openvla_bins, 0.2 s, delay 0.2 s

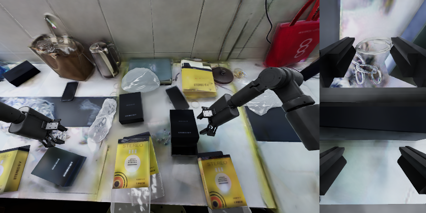R 202 94 613, -31 51 80, 1 -84 54, 68. L -462 139 586, 3 49 87, 18 85 -49, 49. Camera 635, -3 -49 -87

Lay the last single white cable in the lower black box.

128 128 128 128 128 128 229 172 119 123 136 156 151 142
